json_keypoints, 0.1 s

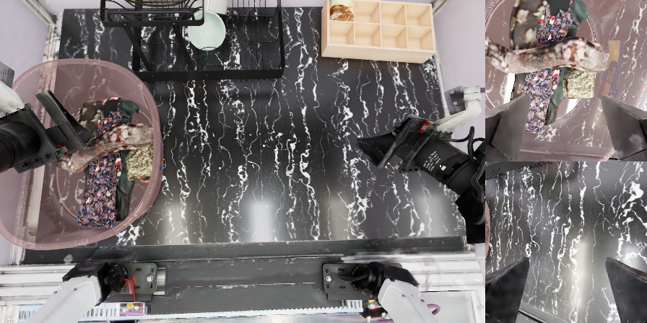R 299 -270 207, 72 42 -56, 12 -86 -49, 87. L 291 332 223, 57 3 -82, 31 -93 19, 80. Camera 155 8 718, 19 -2 -98, 0 -100 2
{"right": {"points": [212.6, -319.8, 274.0, 292.4, -223.7, 233.1, 304.8, -316.2, 180.4]}, "left": {"points": [222.0, 328.2, 320.9, 306.4, 284.9, 232.0, 275.2, 378.3, 213.3]}}

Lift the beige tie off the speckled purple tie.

{"left": {"points": [244.0, 319.7, 302.1, 334.1, 307.2, 209.2, 267.7, 378.7, 188.8]}}
